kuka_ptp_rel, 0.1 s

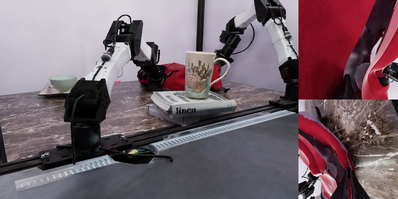R joints -13 126 104 -59 -31 21, 463 -441 71, 25 47 -85, -49 -69 -52, 9. L joints -46 155 128 -7 12 -78, 468 -123 29, 41 -72 -56, 23 -51 83, 0. Camera -552 563 269, 83 -49 -25, -51 -86 -1

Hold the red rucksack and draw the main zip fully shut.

R: PTP_REL {A1 0.03, A2 0.03, A3 0.06, A4 -0.06, A5 0.01, A6 0.01}
R: GRIP(0.0)
